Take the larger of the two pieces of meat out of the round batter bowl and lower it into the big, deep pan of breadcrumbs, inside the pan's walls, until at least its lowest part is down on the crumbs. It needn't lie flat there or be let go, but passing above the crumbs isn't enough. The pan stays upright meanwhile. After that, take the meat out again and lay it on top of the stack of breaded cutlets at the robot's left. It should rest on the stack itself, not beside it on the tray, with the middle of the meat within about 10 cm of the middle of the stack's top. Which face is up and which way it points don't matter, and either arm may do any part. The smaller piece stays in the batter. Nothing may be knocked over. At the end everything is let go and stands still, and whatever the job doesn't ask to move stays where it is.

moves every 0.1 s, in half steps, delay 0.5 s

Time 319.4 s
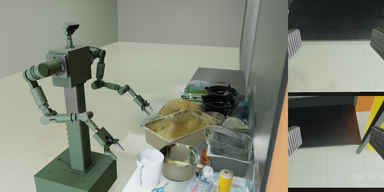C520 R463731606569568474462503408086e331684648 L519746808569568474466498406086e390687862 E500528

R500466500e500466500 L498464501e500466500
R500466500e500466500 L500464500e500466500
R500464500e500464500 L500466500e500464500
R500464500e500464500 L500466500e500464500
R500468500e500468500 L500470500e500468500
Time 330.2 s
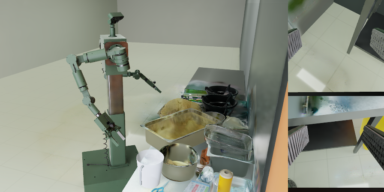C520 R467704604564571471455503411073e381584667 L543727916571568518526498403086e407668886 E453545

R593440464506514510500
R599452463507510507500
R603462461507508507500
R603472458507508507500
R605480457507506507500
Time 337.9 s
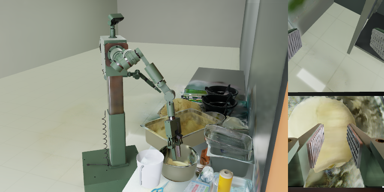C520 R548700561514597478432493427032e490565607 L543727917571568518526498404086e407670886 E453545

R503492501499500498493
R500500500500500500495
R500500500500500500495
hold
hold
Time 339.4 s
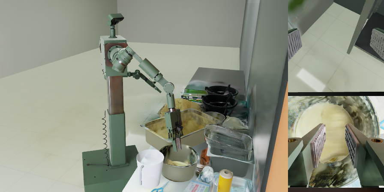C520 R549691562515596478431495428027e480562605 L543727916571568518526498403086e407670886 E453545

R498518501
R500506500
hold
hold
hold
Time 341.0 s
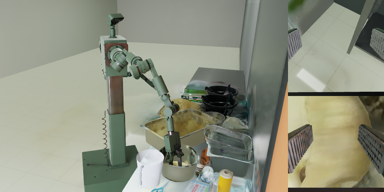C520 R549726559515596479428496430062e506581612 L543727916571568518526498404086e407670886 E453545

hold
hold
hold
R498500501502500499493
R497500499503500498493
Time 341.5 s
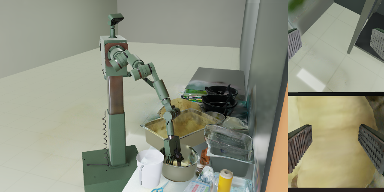C520 R549731558515596478428495431063e508587613 L543727916571568518526498404086e407670886 E453545

R499500498504500495485
R501502497506500494485 L500504500
R501504497505500497485
R500500500500500500485
R500500500500500500485 B500500500
R499496505500500500485 L500490500
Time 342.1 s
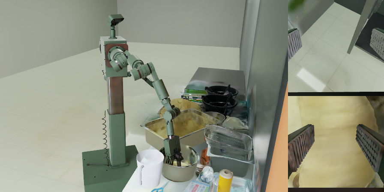C520 R549731559515596478428496431055e507586612 L543727917571568518527498404086e407672886 E453545

R499496503500500500493 L500490500
R501498502502500499493 L499496498
R500500500500500500493
hold
hold
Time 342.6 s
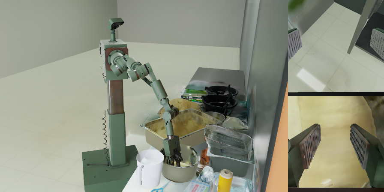C520 R549730558516596479427497431041e504587611 L543728917571568518526498404086e407679887 E453545

hold
hold
R501490502
R502478503
R502466503
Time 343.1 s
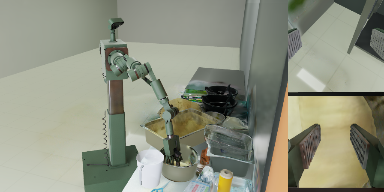C520 R548730559516596479428497431041e503586610 L543727917571568518527498404086e407679887 E453545

R502458503
R503466501
R503478501
R501490502
hold
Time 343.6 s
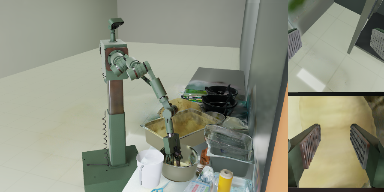C520 R548727559516596479428497431041e502584610 L543727917571568518526498404086e407679887 E453545

hold
hold
R502482499
R502466499
R502440499
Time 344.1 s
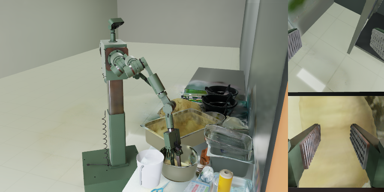C520 R549720560516596479428497431041e497578609 L543727917571568518526498404086e407679887 E453545

R500416500
R503402498
R506396499
R509404511
R512416523
R519442547500498496490
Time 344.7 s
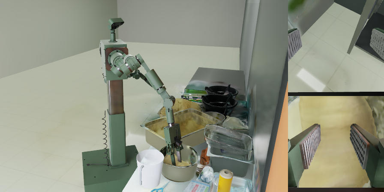C520 R549710560516597479428497431041e490573608 L543727917571568518527498404086e407679887 E453545

R526466571499494494490
R523484589498492497490
R524496598498494497490
R527500603496494498490e502528492
R528502607496492498490e514534492
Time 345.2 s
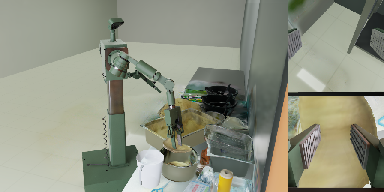C520 R549685564516596479428497431041e472569604 L543727917571568518526498404086e407679887 E453545

R539496614499492494490
R528500612498494497490
R528502612498492497490
R527502610496492498490e562512509
R528500612496492498490e571508517
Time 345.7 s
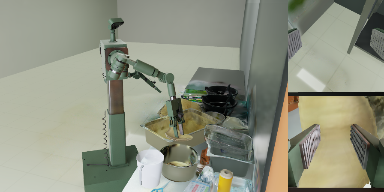C520 R556682590520595477431497428041e469572603 L543727917571568518526498404086e407679887 E453545

R535496612498492497490
R527504610497492499490
R528504612498492497490
R528512612498492497490e593484556
R527518610496492498490e597480572
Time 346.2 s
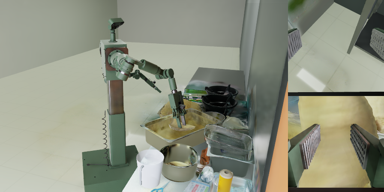C520 R564682620524594476435497424041e483575605 L543727917571568518526498404086e407679887 E453545

R533524604495492496490
R526546601496492498490
R519570582
R513588567
R507594547
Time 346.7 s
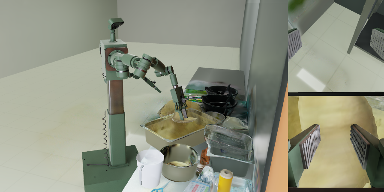C520 R570684648527593476440497420041e504574614 L543727917571568518526498404086e407679887 E453545

R506596534
R502576522
R499556514
R501536509
R500522504e507504515
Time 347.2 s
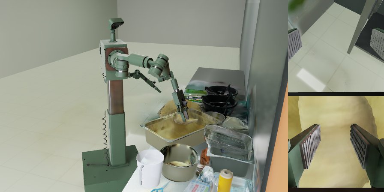C520 R578701674531592475443497418041e529580636 L543727917571568518527498404086e407679887 E453545

R500518500e504502511
R502516499
R500518500
R500518500
R500512500
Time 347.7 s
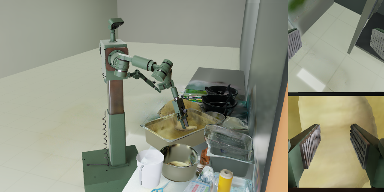C520 R579717679531592475444496417041e536589645 L542727917571568519527498404086e407679887 E453545

R500500500
R500500500
R500504500
hold
hold
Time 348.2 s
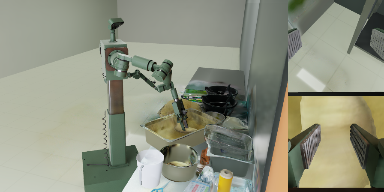C520 R579719679531592475444496417041e536590646 L543727917571568518526498404086e407679887 E453545

hold
R501484502
R499466503
R501438506
R502414508
R505398511
R503390512
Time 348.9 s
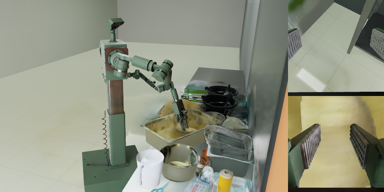C520 R579719679531592474443496418040e536589646 L543727917571568518526498404086e407679887 E453545

R503394531
R502400550502498499490
R503432566500478500490
R503460573500460500490e498466524
R501480586500458500490e505472535
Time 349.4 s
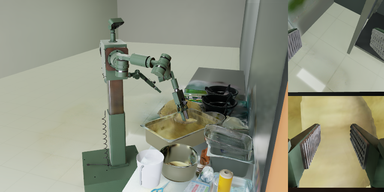C520 R578700680530592474443496418041e533580642 L543727917571568518526498404086e407679887 E453545

R503492597500458500490
R500500603500456500490
R499504606500458500490
R498506609501458502490
R498506609500456500490e513490560
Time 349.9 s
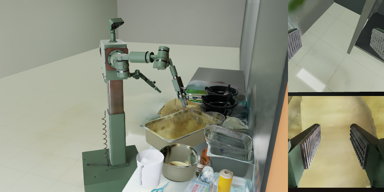C520 R578679694534592480458496410041e531568646 L543727917571568518526498404086e407679887 E453545

R498506609500456500490e511488564
R500502608500458500490
R498504609500458500490
R498506609500456500490
R497506595501462502490e504498556
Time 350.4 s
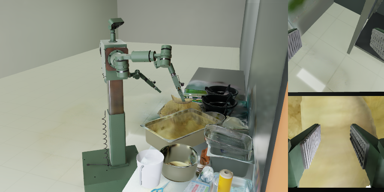C520 R578679726539592497503496400040e536568660 L543727917571568518526498404086e407679887 E453545

R497504584501468502490e498492555
R502500557499478498490
R500502535500486500490
R499502517500494500490
Re496492509
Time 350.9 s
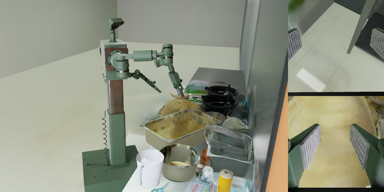C520 R578680756536592514544496410041e539569676 L543727917571568518526498404086e407679887 E453545

Re496492505
hold
hold
hold
hold
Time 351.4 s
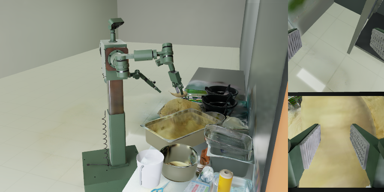C520 R578680768533592519557496418041e540568683 L543727917571568518526498404086e407679887 E453545

hold
R502514492
R505528485501504502490
R503528486
R502524492498502501490
R500520496e500502512
R500518500e499500510
R502510499
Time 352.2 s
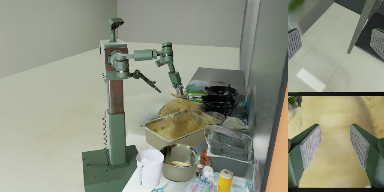C520 R579682767534592519556497417041e540568684 L543727917571568518526498404086e407679887 E453545

hold
hold
hold
R500500500500500500516
R500500500500500500516
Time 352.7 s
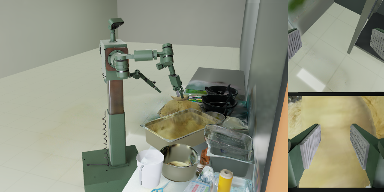C520 R579688765533593518555496417041e540570685 L543727917571568518526498404086e407679887 E453545

R500500500500500500513
hold
hold
hold
hold
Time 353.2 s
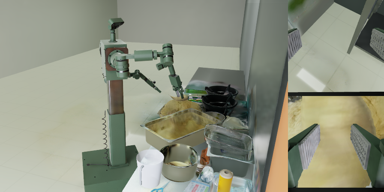C520 R579688765533593518555496417047e540570685 L543727917571568518526498404086e407679887 E453545

R500500500500500500521
R500500500500500500521
R496488498500500500515
R491476496
R487458494
R485444490
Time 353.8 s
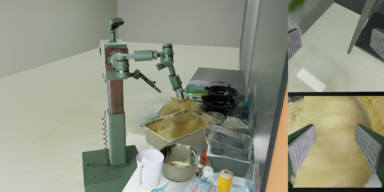C520 R579688765533593518555497417057e540569685 L543727917571568518526498404086e407679887 E453545

R486430492
R487420494
R491430496
R493442497e473452493
R493458497e474456499
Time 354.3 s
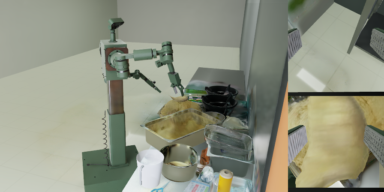C520 R576681764533593518555496417075e538565682 L543727917571568518527498404086e407679887 E453545

R498472497
R499488498
hold
hold
hold
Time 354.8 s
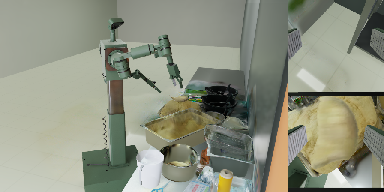C520 R573663762533593518555497417075e533554678 L543727917571568518527498404086e407679887 E453545

hold
hold
hold
hold
hold
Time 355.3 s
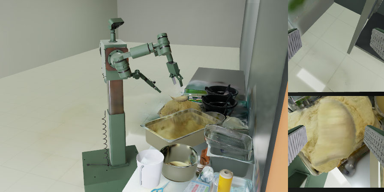C520 R573660762533593518555497417075e531552678 L543727917571568518527498404086e407679887 E453545

hold
hold
hold
hold
hold
